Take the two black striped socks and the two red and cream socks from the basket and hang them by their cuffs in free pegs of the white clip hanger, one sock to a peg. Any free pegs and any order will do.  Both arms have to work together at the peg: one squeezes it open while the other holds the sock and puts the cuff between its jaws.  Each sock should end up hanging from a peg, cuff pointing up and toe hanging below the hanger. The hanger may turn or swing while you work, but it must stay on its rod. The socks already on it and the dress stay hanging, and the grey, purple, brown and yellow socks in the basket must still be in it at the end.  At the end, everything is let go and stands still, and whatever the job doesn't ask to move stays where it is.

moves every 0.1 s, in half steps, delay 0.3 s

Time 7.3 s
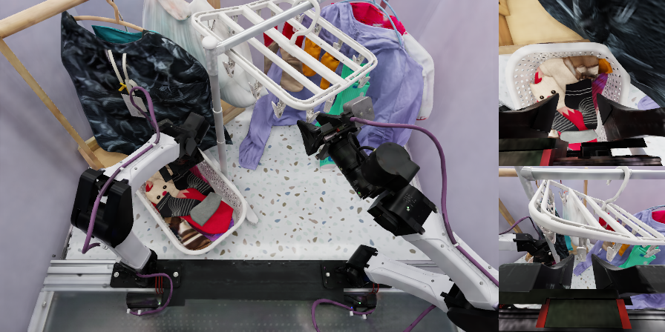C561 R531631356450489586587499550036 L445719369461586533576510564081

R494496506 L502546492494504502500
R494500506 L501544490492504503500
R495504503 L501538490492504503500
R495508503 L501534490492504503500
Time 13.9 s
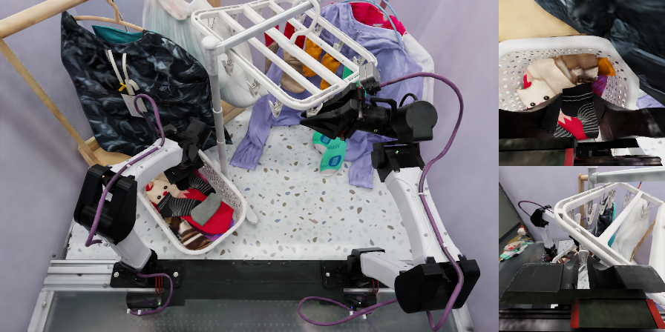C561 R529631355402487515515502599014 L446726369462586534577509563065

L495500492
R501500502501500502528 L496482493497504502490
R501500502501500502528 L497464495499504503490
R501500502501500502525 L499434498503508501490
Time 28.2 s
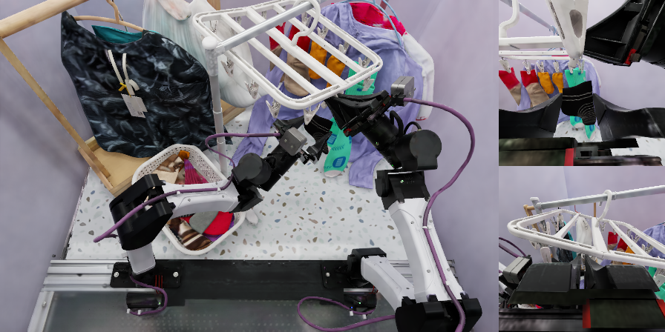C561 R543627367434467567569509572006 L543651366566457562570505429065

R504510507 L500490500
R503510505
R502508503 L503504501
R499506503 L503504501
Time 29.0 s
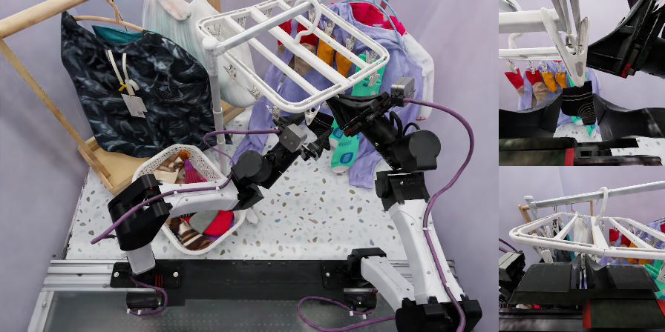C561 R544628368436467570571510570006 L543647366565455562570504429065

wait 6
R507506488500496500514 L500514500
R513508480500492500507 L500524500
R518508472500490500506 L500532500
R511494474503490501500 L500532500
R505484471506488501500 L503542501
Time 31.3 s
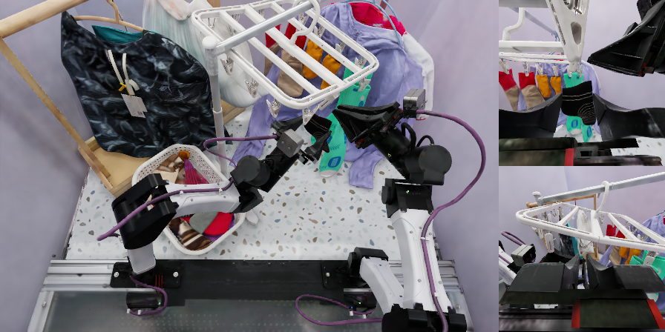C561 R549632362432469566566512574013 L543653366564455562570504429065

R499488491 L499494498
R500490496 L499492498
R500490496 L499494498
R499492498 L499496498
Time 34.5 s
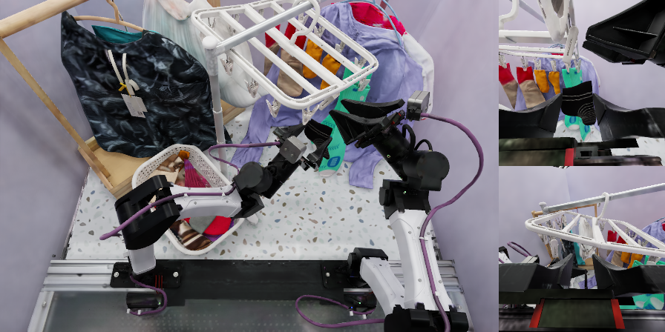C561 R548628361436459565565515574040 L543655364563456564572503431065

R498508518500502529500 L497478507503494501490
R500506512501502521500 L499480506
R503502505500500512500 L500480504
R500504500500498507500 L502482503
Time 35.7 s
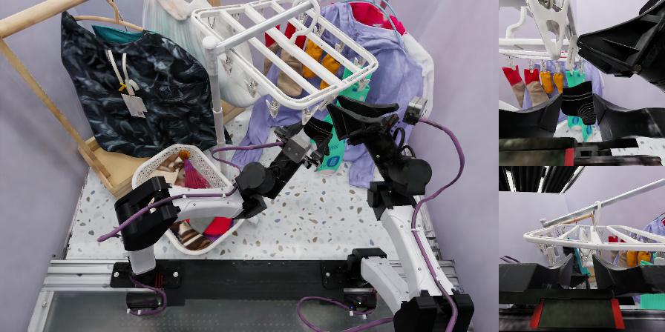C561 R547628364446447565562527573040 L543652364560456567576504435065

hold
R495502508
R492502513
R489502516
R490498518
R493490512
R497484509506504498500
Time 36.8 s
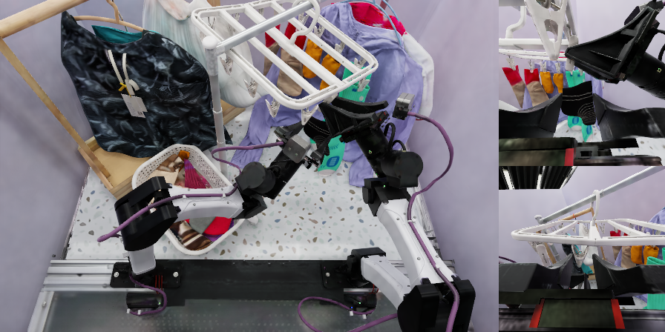C561 R544633369445451567561532573040 L543652364560456567576504435065

R505468497513504499500
R504466495513504499500
R506466494511504498500
R506468494511504498500
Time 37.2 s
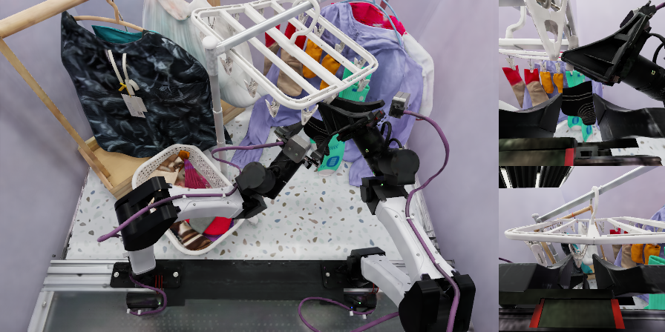C561 R543633370445451567561531573040 L543652364560456567576504435065

R504476495507504500500
R503492498
hold
hold
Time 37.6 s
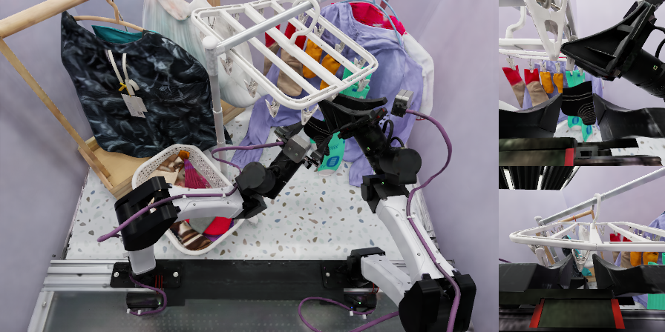C561 R544629369445448566562528574040 L543652364560456567576504435065

hold
hold
R498504501
R498506501
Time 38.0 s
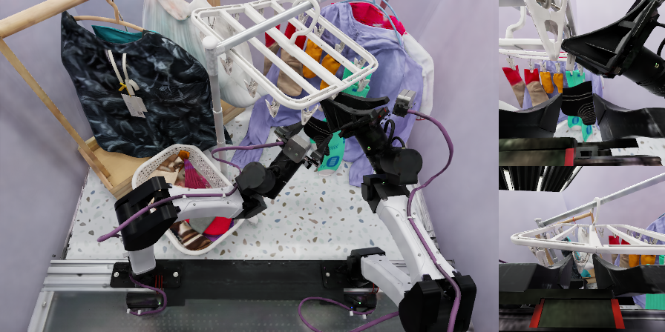C561 R544629369446447566563527573040 L543652364560456567576504435065

R498506501
R498506501497498499460
R498506501497498499460
R498506501497498499471
R500506504497500499484
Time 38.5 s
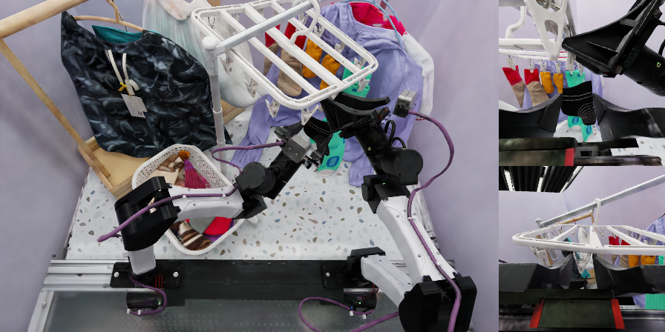C561 R544629369446447566563527573023 L543652364560456567576504435065

R499504503497500499484
R499504503497500499484
R499504503
R499504503
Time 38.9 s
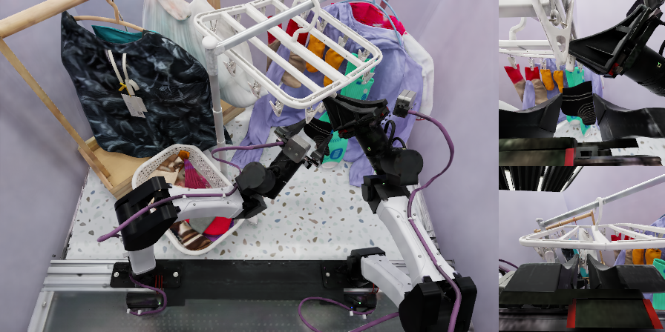C561 R544629369446448566562527573016 L543652364560456567576504435065

hold
hold
R499500498499498487490 L500494500
R497500495497496473490 L500488500
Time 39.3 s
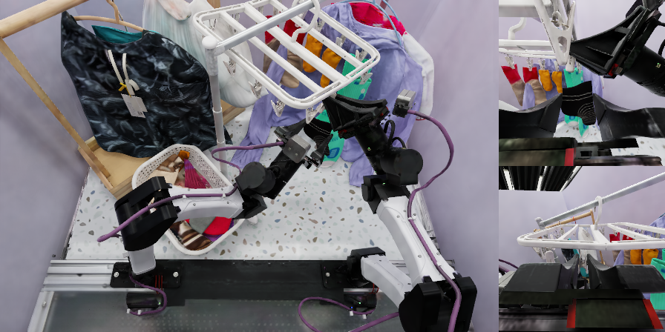C561 R544629369446448566563528573016 L543652364560456567576504435065

R495500492497494469490 L500486500
R493498485499492462490 L500484500
R489502483499490458490 L500486500
R489508486497490459490 L503492501
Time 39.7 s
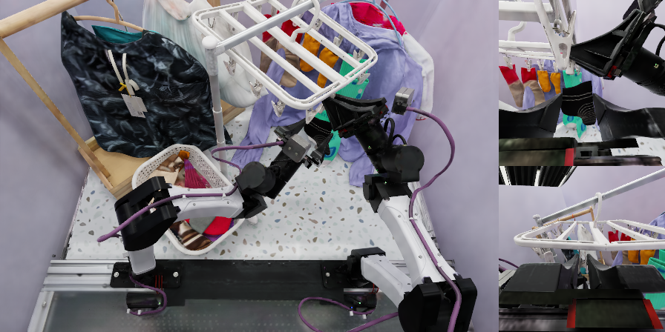C561 R544629369441455567564524573016 L543649364559454567576503435065

R488512489497492469490 L503500501499500506490
R491514489497494481490 L506508501497500507490
R493514493497496488490 L506514501498500508490
R496508493500496493490 L506514501497500507490
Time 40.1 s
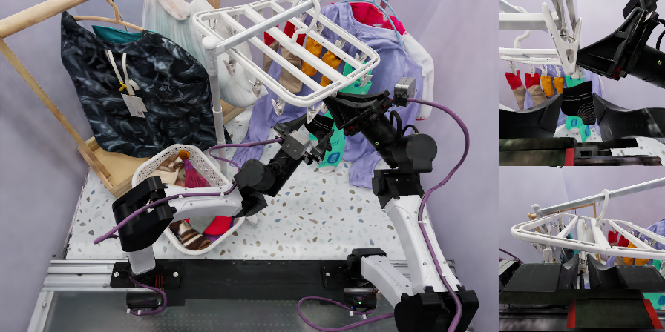C561 R543628368433465566565515574016 L542646364558453566576502435065

R496502493501496494490 L504514502497500507490
R497496492504496495490 L504512502497500507490
R497496492 L503512501499500506490
R498496494 L503508501
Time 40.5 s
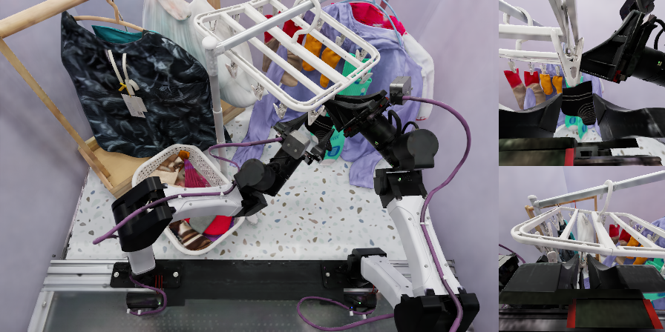C561 R543630368432468566565515574016 L542646364558453567576502435065

R500496496
hold
hold
hold
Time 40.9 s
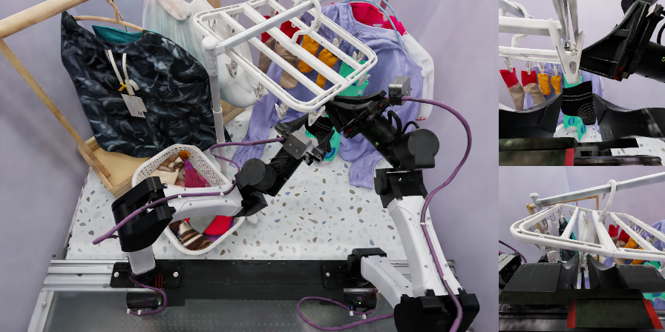C561 R542630367431468565565513575016 L543648364559455567576503435065

hold
L500496500502500499490
L501492502504500495490
L499486503506500494490
L500482504508500490490
L502472503508502490490
L505466504506502491490
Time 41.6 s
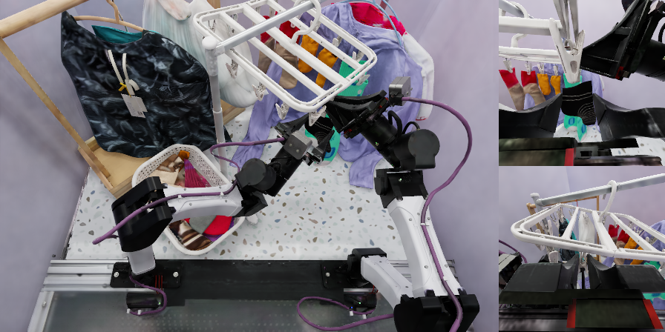C561 R542630367431468565565512575016 L543647364559455567576504435065

L504478507
L504492507
L504506507
L504508509
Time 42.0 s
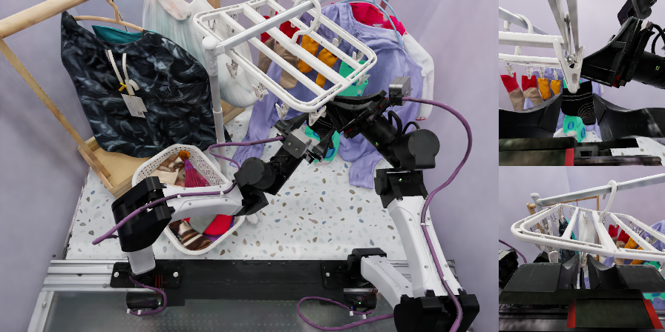C561 R542630367431468565565512575016 L543642363558450565576503435065

L504508509
L504508509
L503508508
L504508507
L505510504
L505510504
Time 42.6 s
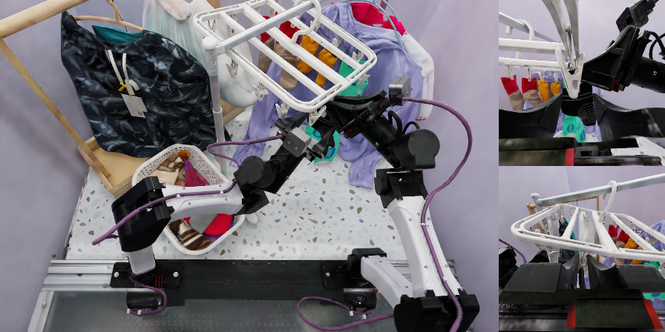C561 R542630367431468565565512575016 L543641364558450564576503434065

L504508502
hold
hold
hold
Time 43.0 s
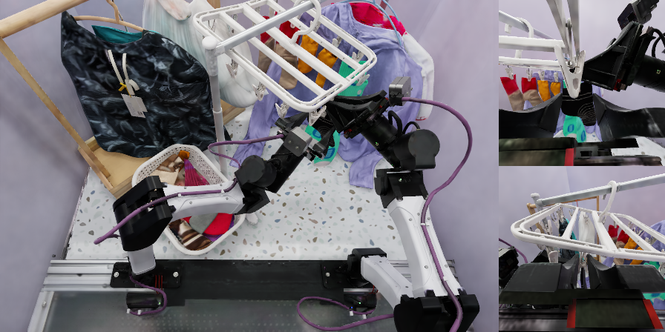C561 R542630367431468565565512575016 L543643364558451565576504435065

hold
hold
hold
hold
hold
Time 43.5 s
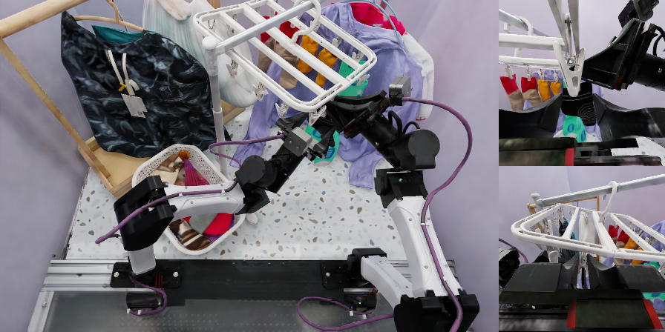C561 R542630367430468564564512575016 L543643364558450565576503435065

R501500502498500501518
R500500500498500501518
R500500500500500500517
hold
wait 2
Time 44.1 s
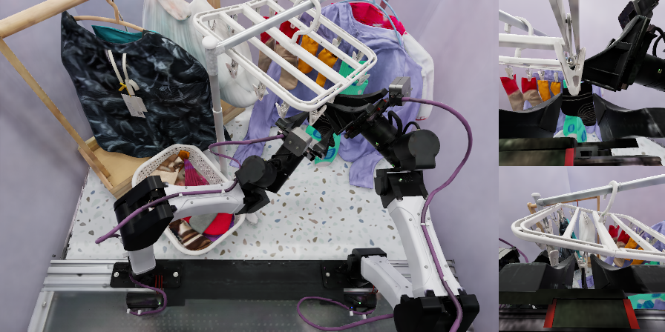C561 R542630367430468564564512576033 L543643364558450565576503435065

hold
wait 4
L500502500498500501514
L500500500498500501514
L500500500498500501512
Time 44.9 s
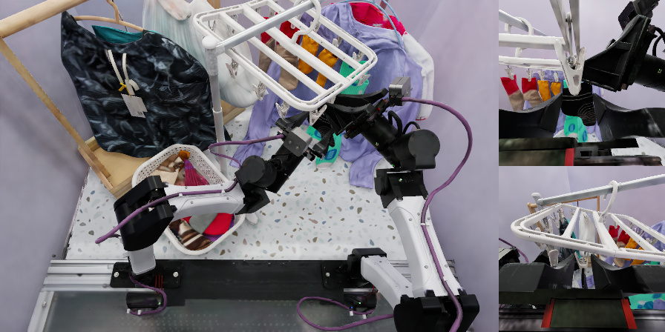C561 R542630367430468564564512576033 L543642364558450565576503435066

hold
hold
hold
hold
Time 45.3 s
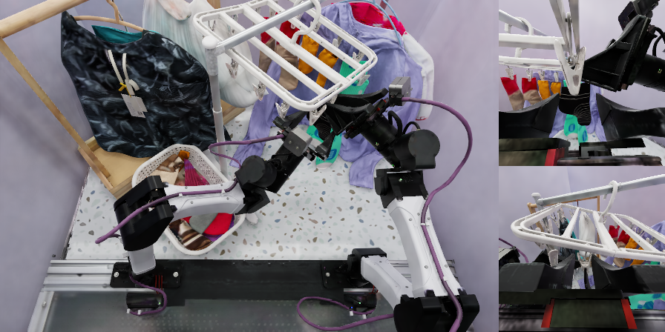C561 R542630367430468564564512576033 L543643364558450565576503435078

R507500496 L487512487
R514500489 L476522475
R520500483 L454538463494494499500
R519502478 L433542455490490495500
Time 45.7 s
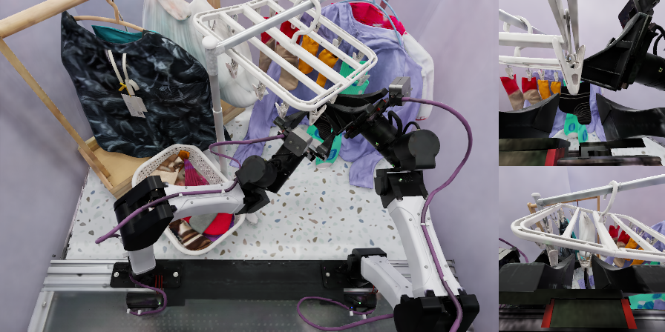C561 R542630367430468564564512576033 L544643365558451565576504435078

R510508479 L433524455492490491500
R512518478495494496500 L421512463484482486500
R517526475492494495500 L412514474476474485500
R513528480492494495500 L427516483478476488500
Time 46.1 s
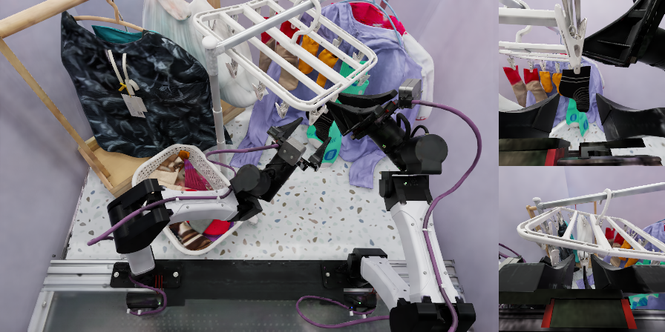C561 R547627365433466566567510574033 L538652360559457568577503436078

R519538474489494490500 L421526485472474487500
R522548471486492485500 L419540488466472488500
R534556464483494480500 L406556484459468491500
R538564463479494478500 L403558482454468492500
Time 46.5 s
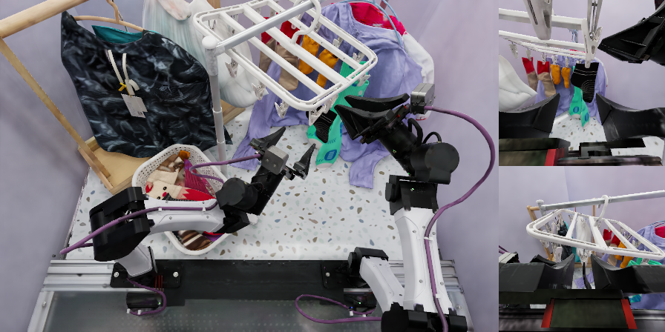C561 R550625360433466565568507573033 L528651357549459577583493444078

R518560472479490485500 L398560483452466493500
R502554484478488493500 L399572484452464495500
R490548495480486499500 L402582485450464499500
R492544503481490503500 L405590485451464501500
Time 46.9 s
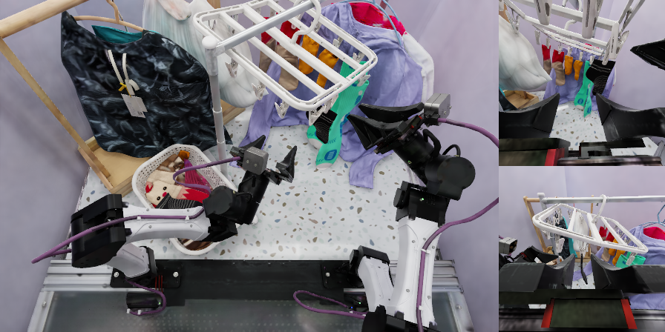C561 R558626354433473569572499570033 L514654354535471589588478459078

R496542505482492505500 L405594485450464504500
R497540507482494505500 L404600484450466504500
R499534506486496504500 L405604483449466507500
R499520506491498504500 L408598483451466505500
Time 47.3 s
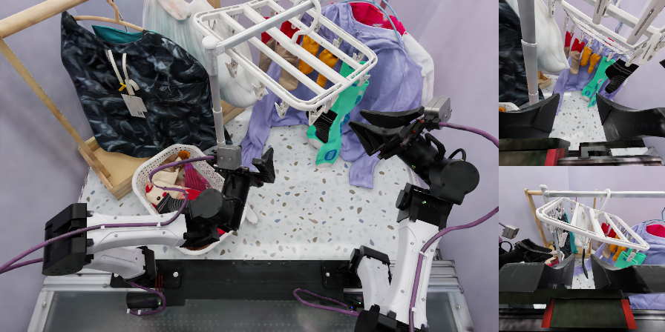C561 R556629353429476566568500573033 L498660352517492598591463482078

R499510503 L429578486464472507500
L420584487462470508500
L408588486461468506500
L421572492469472508500
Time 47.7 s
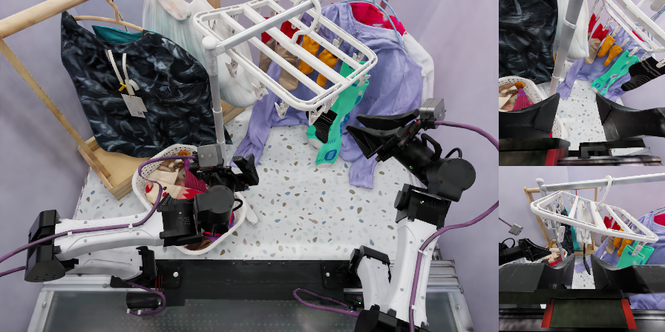C561 R556633354429479567567506574033 L490668350507512599591458499078

L414576492468472509500
L413578487464472507500
L431560490471478507500
L426560488469476503500
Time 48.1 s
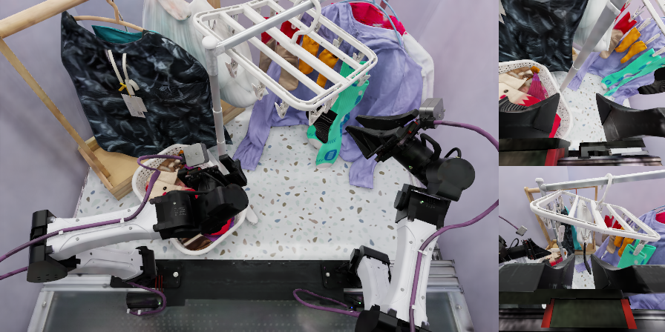C561 R556633354429479567567506574033 L480676349495528596589458517078

L424562485466474503500
L436550489472478504500
L429550486469478503500
L428552485467476500500
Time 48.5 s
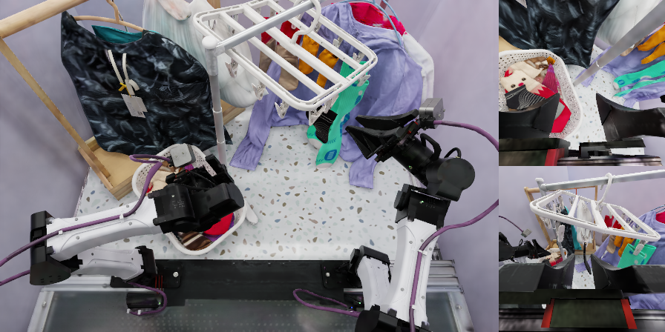C561 R556633354429479567567506574033 L470683348485542589586461533078

L439542487472482501500
L430550484469480501500
L428558480465480501500
L436554482470482505500
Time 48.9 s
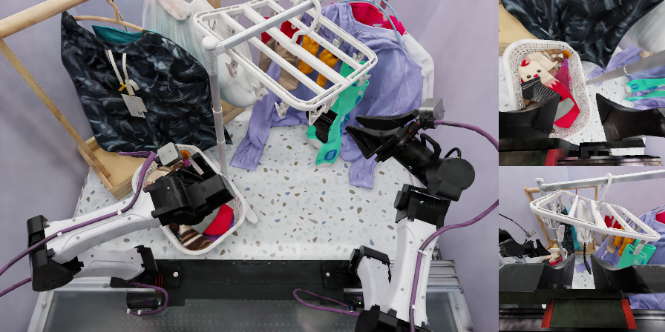C561 R556633354428479567567506574033 L462688348477553581580463547078

L433564481464482507500
L438574481459484507500
L434588490456480505500
L443588494457480504500
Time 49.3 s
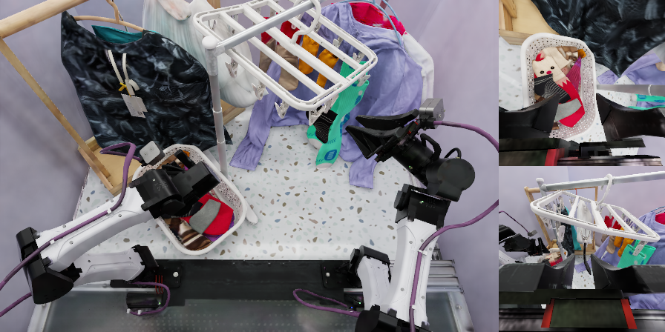C561 R556633354428479566567505574033 L454693347471566570572466561078

L467578497463488502500
L484572501469494503500
L491564504473496503500
L491556504478496502500
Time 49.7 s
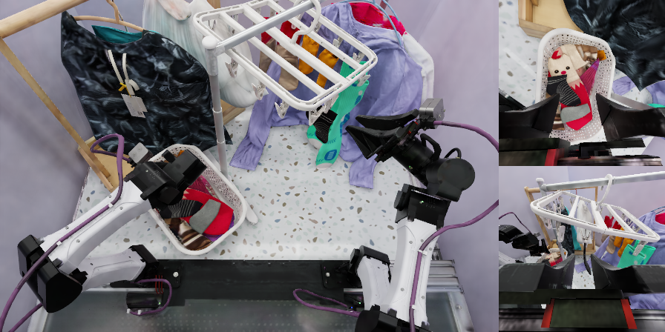C561 R556633354428479566567505574033 L445702348464577553562477575078

L489548502481498503500
L490544499484498505500
L489542498484498505500
L488542496485498507500
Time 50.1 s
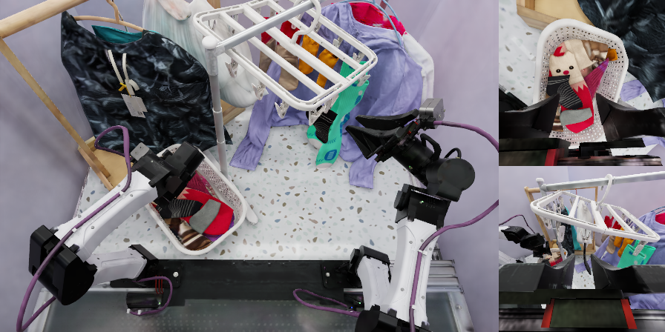C561 R556633354428479566567505574033 L445707350464582545558482579078

L485542495483498506500
L485538495485498507500
L486534493488500508500
L489528490491502508500
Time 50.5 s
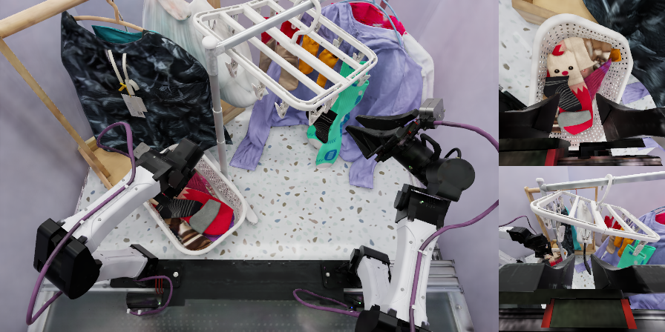C561 R556633354428479566567505574033 L445710351464584541556485581078

L488524489491502508500
L487524487491502508500
L487522487491502508500
L487522487491502508500
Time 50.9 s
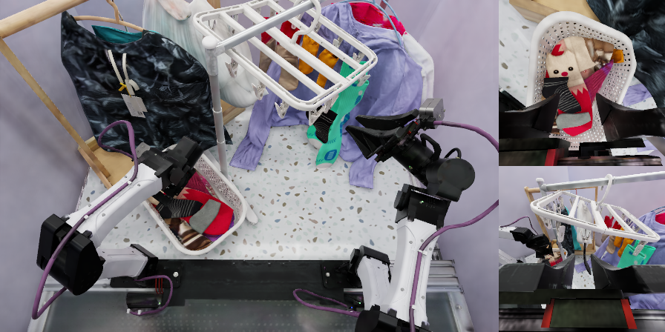C561 R556633354428479566567505574033 L445711352464584540556485582078

L488520489491502508500
L490512492494500506500
L492506495
L494500499
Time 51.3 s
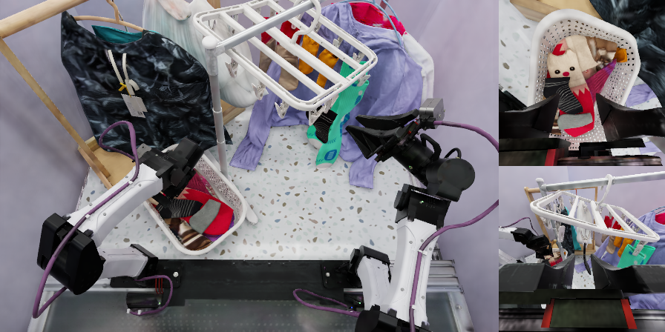C561 R556633354429478567567505574033 L444714350463585537557489582078

L494498499
L496498500
hold
hold
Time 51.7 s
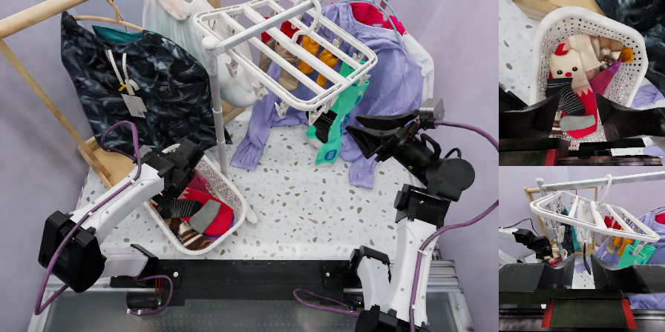C561 R556633354429478567567505574033 L443714350462585536557491582078

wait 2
L484508523503512501500
L472520545506522498500
L461528565508532495500
L471526581512542490500
L498524570513538487500
L518524553514532489500
L531526537512524490500
